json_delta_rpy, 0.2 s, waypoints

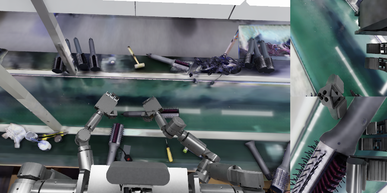R 499 -65 70, -9 -18 -98, -99 7 8, 38, tips -59 -66 136, -70 -117 137, -41 -124 129, -6 -90 63. L 500 206 132, -2 15 -99, 100 2 -2, 61, tips -57 77 133, -68 144 127, -47 172 130, -11 105 33. Camera -14 -9 1227, 48 -1 -87, 3 -100 2

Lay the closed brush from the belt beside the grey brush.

{"right": {"position": {"x": 0.0, "y": 0.2, "z": 0.4}, "grip": 0.18, "thumb": {"thumb_x": 0.1, "thumb_y": 0.3, "thumb_z": 0.3}, "index": {"index_x": 0.1, "index_y": 0.2, "index_z": -0.1}, "middle": {"middle_x": 0.1, "middle_y": 0.2, "middle_z": -0.2}, "ring": {"ring_x": 0.0, "ring_y": 0.1, "ring_z": -0.2}}, "left": {"position": {"x": -0.2, "y": 0.1, "z": -0.2}, "thumb": {"thumb_x": 0.1, "thumb_y": 0.6, "thumb_z": -0.5}, "index": {"index_x": 0.1, "index_y": -0.3, "index_z": -0.1}, "middle": {"middle_x": 0.2, "middle_y": -0.4, "middle_z": 0.0}}}
